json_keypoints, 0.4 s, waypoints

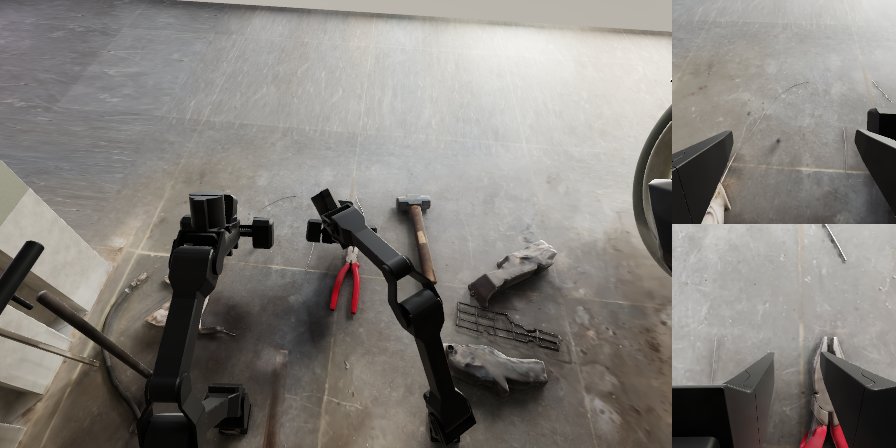R 468 5 74, 48 -2 -88, -8 -100 -2, 31. L 357 241 288, 78 0 -62, -1 -100 -1, 85. Camera -119 5 973, 57 2 -82, 3 -100 0
{"right": {"points": [410.8, 8.3, 179.3, 470.4, 30.9, 74.5, 466.3, -19.9, 73.6]}, "left": {"points": [262.5, 240.9, 362.7, 356.2, 188.1, 287.7, 357.1, 293.5, 288.9]}}

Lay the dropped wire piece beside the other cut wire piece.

{"right": {"points": [374.7, 107.4, 159.9, 434.1, 127.5, 54.3, 426.8, 76.3, 53.2]}, "left": {"points": [262.5, 240.9, 362.8, 356.2, 188.1, 287.8, 357.2, 293.5, 289.0]}}
